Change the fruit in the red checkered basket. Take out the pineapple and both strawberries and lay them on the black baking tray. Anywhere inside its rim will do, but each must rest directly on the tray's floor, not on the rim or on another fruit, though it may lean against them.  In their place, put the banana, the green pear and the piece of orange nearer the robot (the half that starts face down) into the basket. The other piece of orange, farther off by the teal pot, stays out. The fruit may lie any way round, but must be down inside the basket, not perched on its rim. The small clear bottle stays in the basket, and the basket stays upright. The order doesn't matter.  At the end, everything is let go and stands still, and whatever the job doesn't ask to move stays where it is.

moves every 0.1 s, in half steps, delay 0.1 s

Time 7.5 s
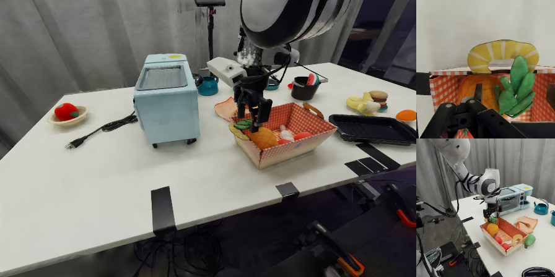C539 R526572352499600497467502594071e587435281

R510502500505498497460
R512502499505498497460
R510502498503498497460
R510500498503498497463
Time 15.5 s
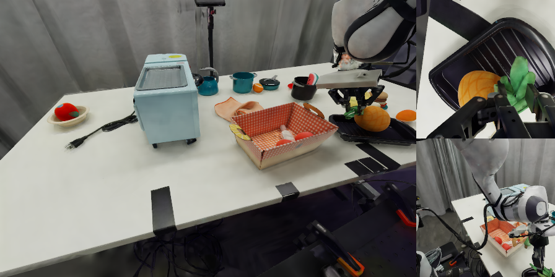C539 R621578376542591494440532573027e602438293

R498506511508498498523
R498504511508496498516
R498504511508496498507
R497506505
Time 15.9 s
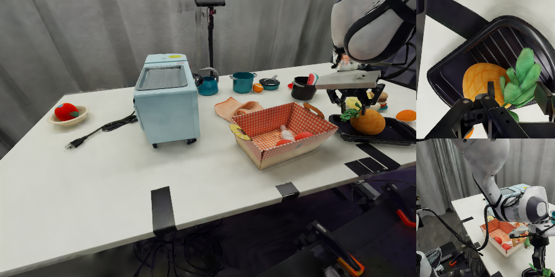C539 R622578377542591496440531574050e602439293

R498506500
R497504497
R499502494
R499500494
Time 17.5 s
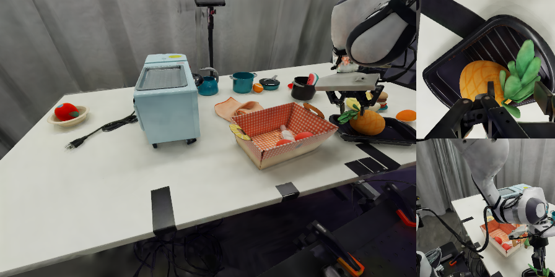C539 R621579377542591498440530574050e602439293

hold
hold
hold
hold
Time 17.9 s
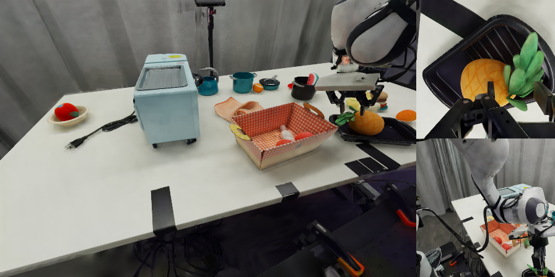C539 R621579377542591498440530574050e602439293

R492486500
R485470499
R473446500
R464426496
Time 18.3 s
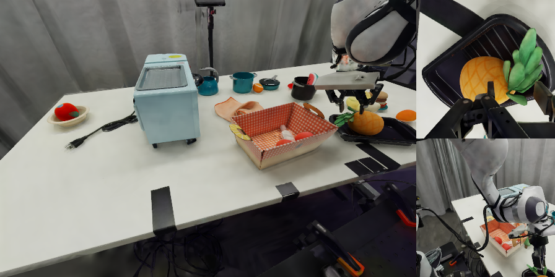C539 R620577378543590499439529574050e601438292

R450416489493498504500
R441414485491494506500
R433422479488486509500
R428432474484482510500
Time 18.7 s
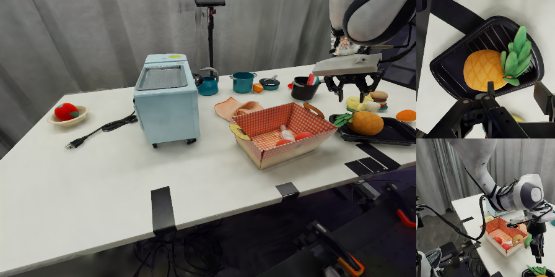C539 R614566378542591500438529572050e600435284

R422444465480476513522
R419454459478474513522
R416466456479470515520
R413474452479468515510
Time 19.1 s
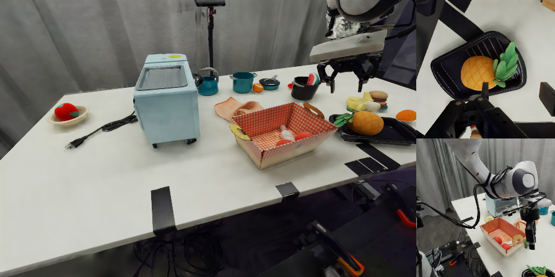C539 R603557375538592498428531562067e599432277

R410484449479466517500
R410488449479466517500
R410496449479466517500
R410500449481468517500
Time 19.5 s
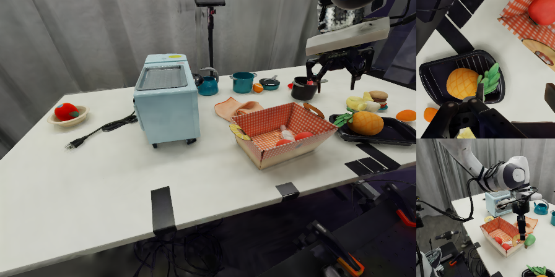C539 R591555369532595497416530546073e598431272

R408508449481468517500
R409514451481466517500
R411518451482466519500
R411522455484466518500
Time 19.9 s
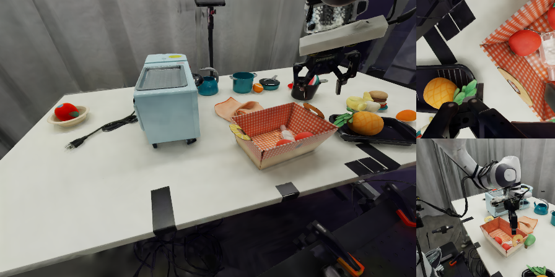C539 R578557363526596495408527529073e597431270

R412528457486466520500
R413530463488468519500
R432526473490476517500
R442524479491478514500
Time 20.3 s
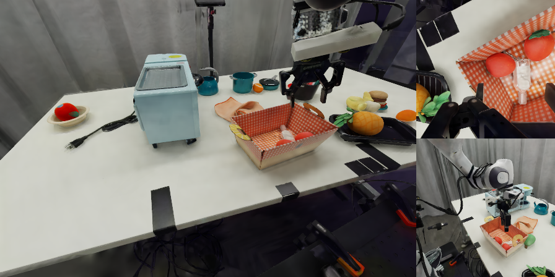C539 R566560356521598492403522511073e595431270

R447524486493482514500
R450526487493484512500
R452526489493486512500
R457524492494488510500
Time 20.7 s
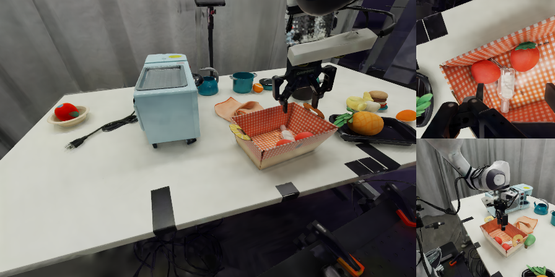C539 R561562353518598492402518501073e595431270

R461520493494490510500
R464518494494492510500
R466518494494492510500
R466518494494492510500
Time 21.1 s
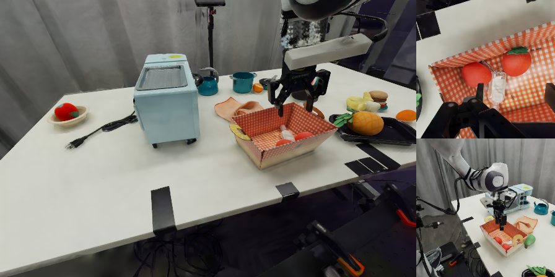C539 R558564352516598491401516496073e594431271

R464518494494494510500
R468516495496496509500
R473514498496498507500
R477512499496498507500
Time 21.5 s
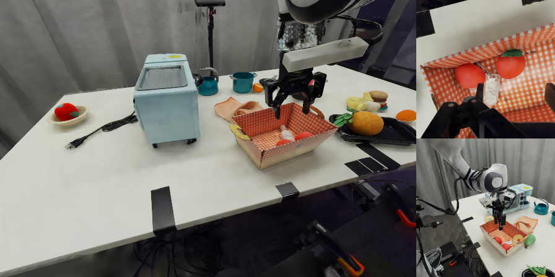C539 R556565351515598491401514493073e593431271

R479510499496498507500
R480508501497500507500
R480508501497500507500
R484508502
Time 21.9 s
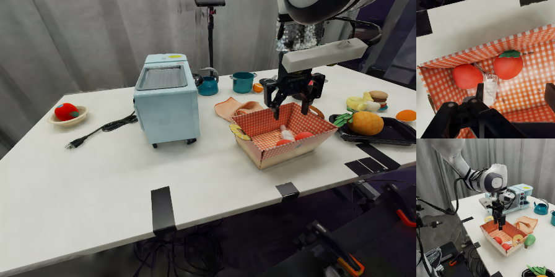C539 R554565351514599491401513492073e593431272

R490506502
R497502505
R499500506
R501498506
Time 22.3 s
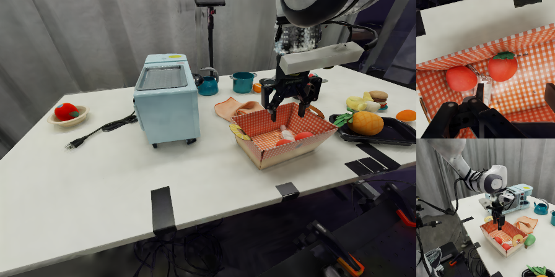C539 R553566350512599490401511492073e593432273

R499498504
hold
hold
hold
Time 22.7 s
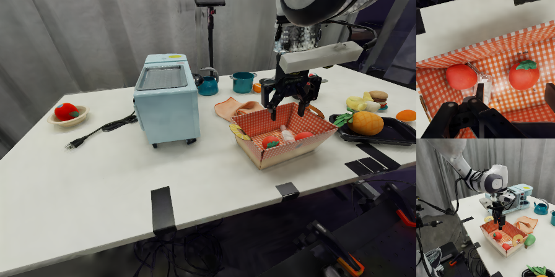C539 R553566351512599490401511492073e593432273

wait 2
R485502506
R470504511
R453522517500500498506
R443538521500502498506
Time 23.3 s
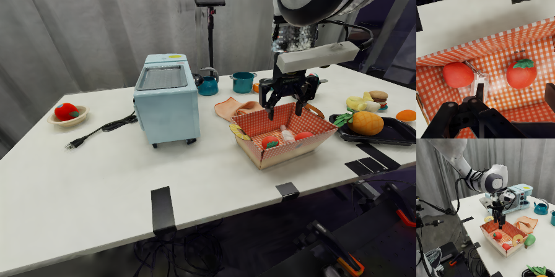C539 R551566352511599490401510491073e592432275

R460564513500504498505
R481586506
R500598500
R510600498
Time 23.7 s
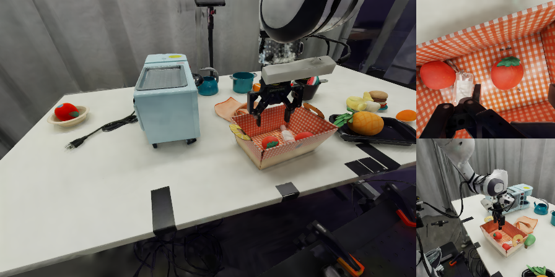C539 R545575353510599488401509492079e589435282

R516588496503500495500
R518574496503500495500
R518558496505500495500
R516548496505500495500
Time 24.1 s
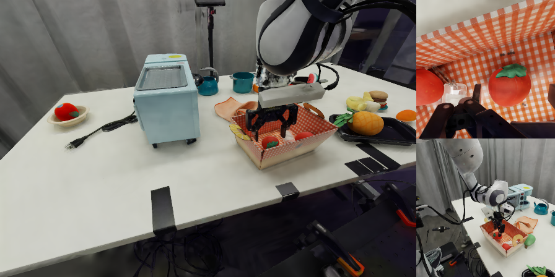C539 R545588352510599487401509492079e586440291

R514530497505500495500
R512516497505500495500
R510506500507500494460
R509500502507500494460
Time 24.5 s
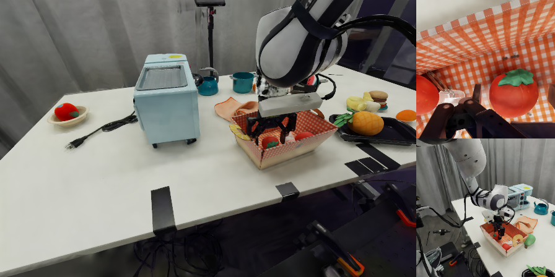C539 R546592352510599487401509492078e585442294

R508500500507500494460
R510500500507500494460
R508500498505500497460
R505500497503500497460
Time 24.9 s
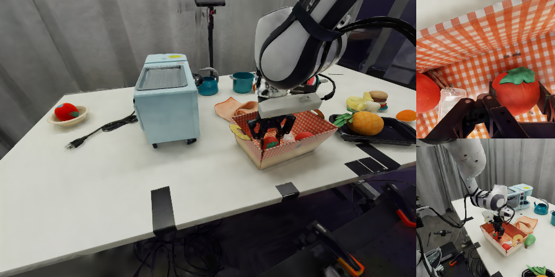C539 R546593352512599488401511492045e585442294

R505498497502500500460
R505496497500500500460
R505496497500500500460
R505496497
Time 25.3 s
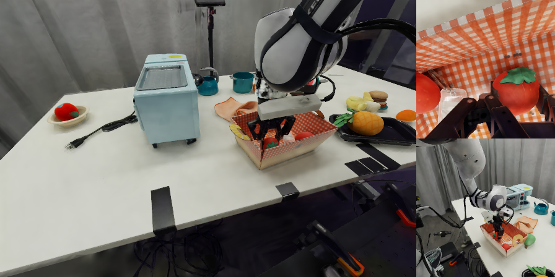C539 R546593352512599490401511492044e584442294

R503496497
R503498497
hold
R499482502
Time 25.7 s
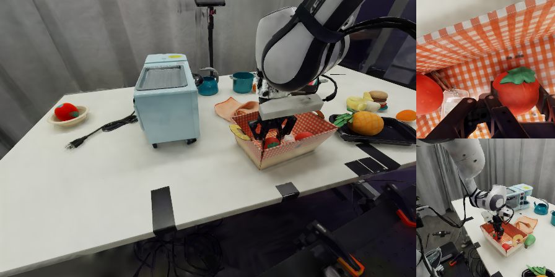C539 R547593352512599490401512492044e585441293

R495466505
R491434506
R489408507
R484384504
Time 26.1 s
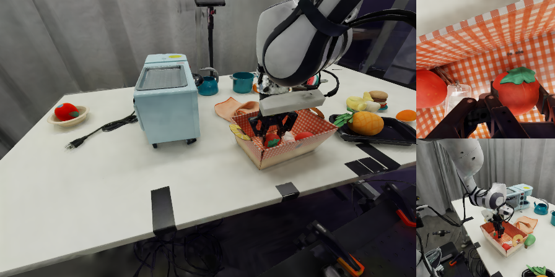C539 R547588353513599491401512492044e586439290

R480370503
R482378500
R483392498495498503490
R487430495495498503490
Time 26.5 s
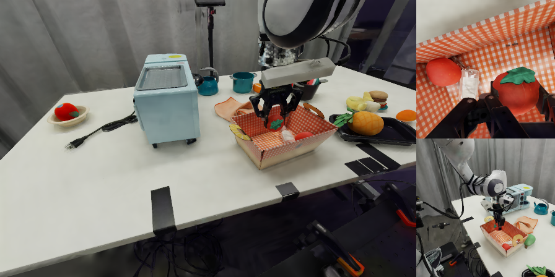C539 R547571354514599492401513493044e589434280

R487462495493498504490
R487486495493498504490
R485498495490498502490
R485500495490498502490
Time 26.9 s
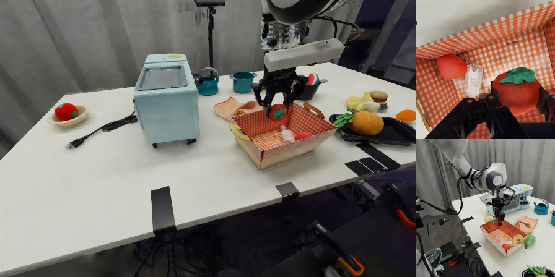C539 R547565354514599493401513493044e591433275

R485500495493498504490
R485500499495498503490
R489500505
R495502505
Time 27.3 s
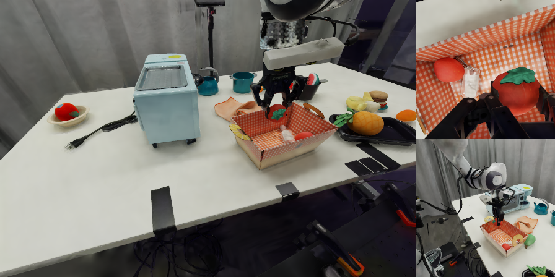C539 R545564353513599491401512492044e591433276

R497502505
R499504504
R500502500
hold
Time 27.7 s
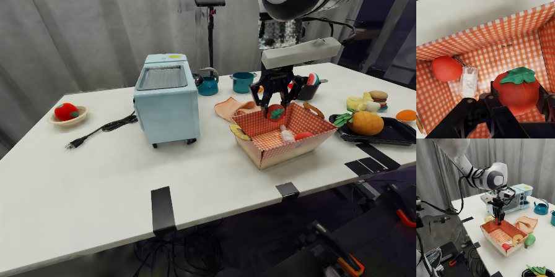C539 R545565354512599490401511492044e590433277

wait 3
R502480501
R505464505
R525446509502504500490
R544432512502506501490
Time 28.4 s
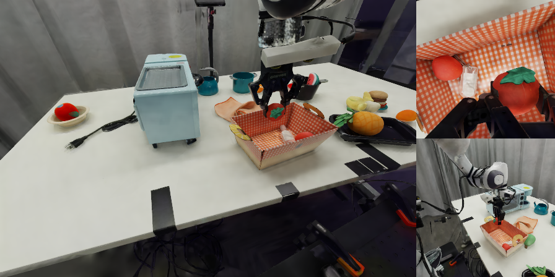C539 R545563354512599489401512492044e591433276

R567436515502508501490
R583444514505510503490
R591460514505510503490
R596474508505510503490
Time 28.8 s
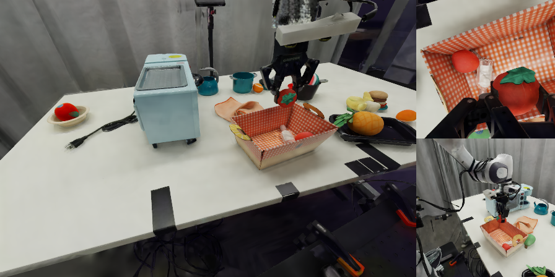C539 R553555358511599490401511496044e594431272

R597486504505512503490
R599492502505512503490
R597498502505512503490
R595502505507510503490
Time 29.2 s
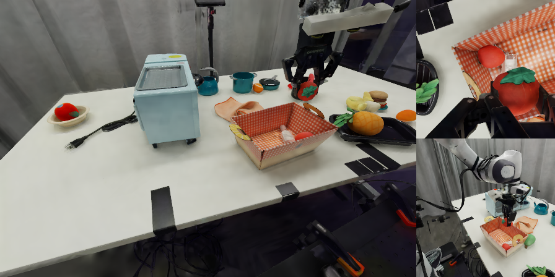C539 R568552361510599490401511503044e597430268

R592508507509510504490
R593512509509510504490
R593516511509510502490
R593516513509510502490
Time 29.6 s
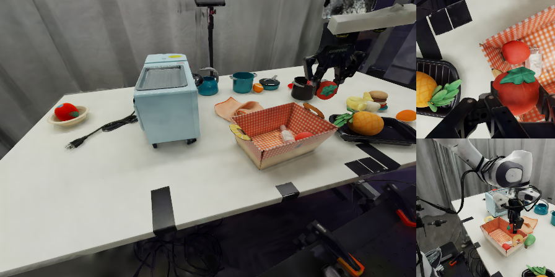C539 R581553363508599490401509509044e599430267

R593518513511508502490
R594520515511508502490
R594522515509508502490
R594522517508508500490
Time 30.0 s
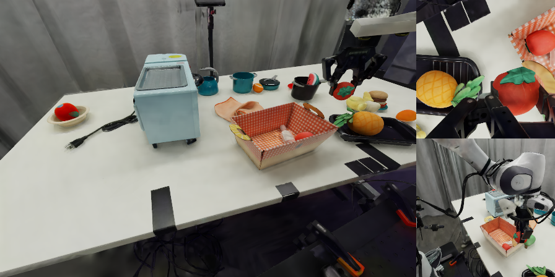C539 R595555365506599492401507515044e602430268

R595524519508508500490
R593526520508508500490
R593528520508508500490
R593528521506510501490
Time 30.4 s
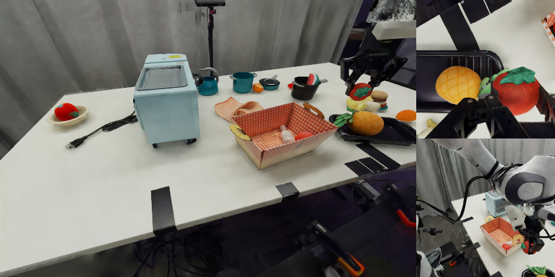C539 R609557367504600493402505521044e604430269

R594528523506510501490
R592526526506510501490
R591526530506510501490
R592526532506510501490
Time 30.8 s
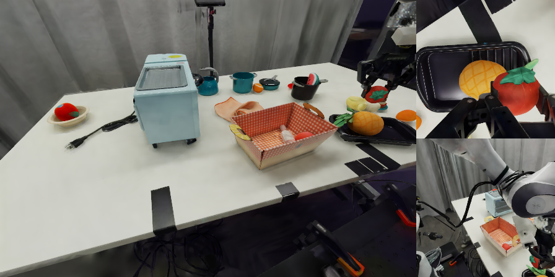C539 R623560369503600495404504526044e606431273

R592528532507510503490
R592530532507510503490
R594532534506510501490
R594534534506510501490
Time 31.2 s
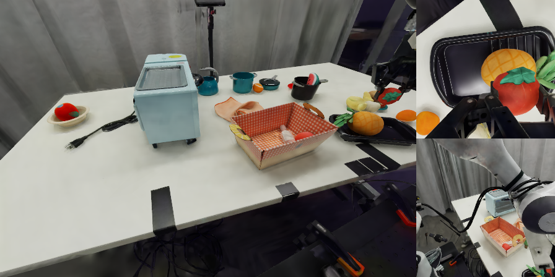C539 R636563372501600496405502532044e608433278

R592540532506510501490
R590546533504510501490
R577562529504508499490
R566576528503506497490
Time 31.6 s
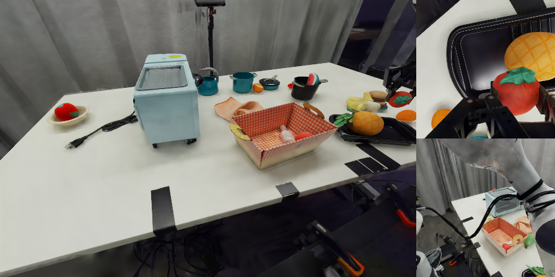C539 R649568374499600498407500538044e611436286

R544588523
R529588518
R518574514
R511560514
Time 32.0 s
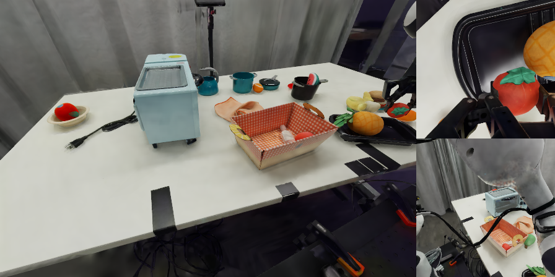C539 R655580375499600497408500540044e614440295

R509548514
R509540514
R509534512
R509526512
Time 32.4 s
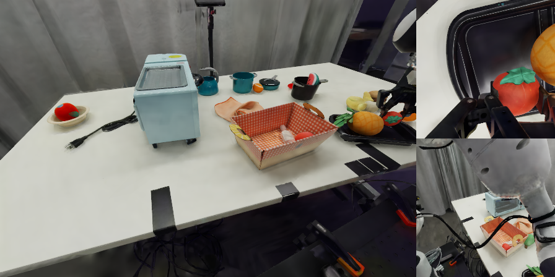C539 R655587376499600497408500540044e615444300

R509524512
R509522512
R509522510
R511524510
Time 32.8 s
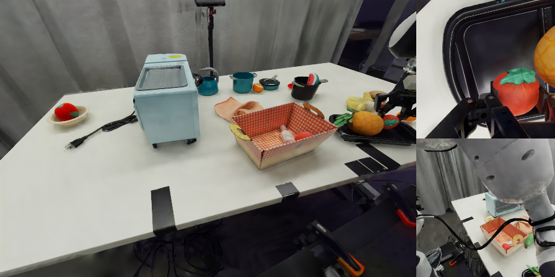C539 R655590376499600497408500540044e615445302

R511520510
R509514510506500499519
R509508510506500499519
R508504508505498497519
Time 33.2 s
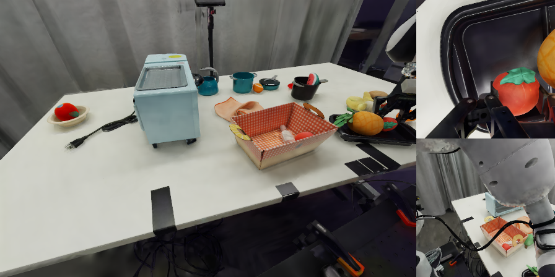C539 R655593376499600497408500540046e616446303

R508502508503498497512
R508502508
R506502507
R505504505
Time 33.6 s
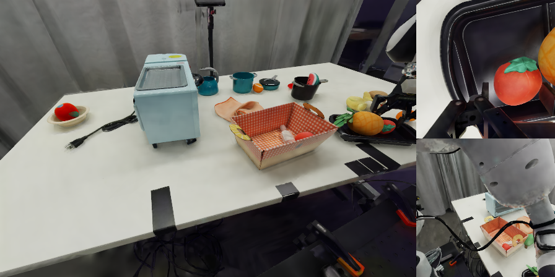C539 R655593377499600498408500540062e616447303

R502504501
hold
hold
hold
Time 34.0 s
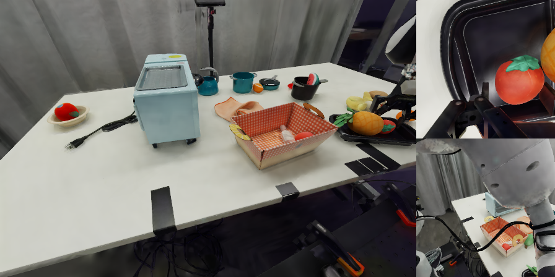C539 R656593377500600499408500539062e616447304

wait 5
R500480500
R500462500
R498428499
R494398491
R480384484498506499500
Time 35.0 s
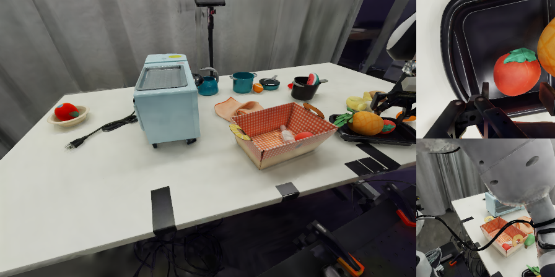C539 R656590379500600500408500539062e615446302

R466384477495512497500
R440402471493518496500
R420424463492522494500
R408442458492524492500
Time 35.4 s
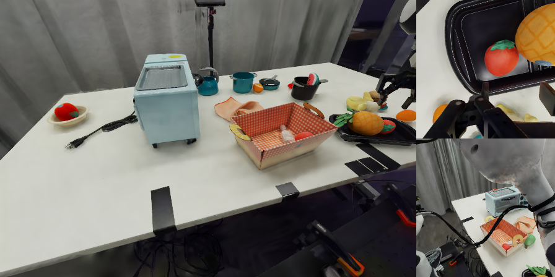C539 R652575380501600500410501543062e613440293

R405452454490526492500
R409452451490528492500
R413448452492530492500
R418442455493530489500
